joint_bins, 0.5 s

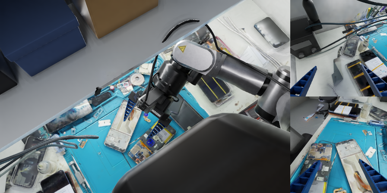R joints -27 -44 28 -88 78 -79 1, 280 -68 35, -25 79 -56, 95 30 0, 89. L joints 29 25 54 -123 -86 -78 -37, 249 409 155, 76 -33 -56, -40 -91 -1, 101. Camera 138 0 793, 27 -18 -95, -56 -83 0

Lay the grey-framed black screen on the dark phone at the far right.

87 143 157 188 107 124 99 237 128 128 128 128 128 128 128 255
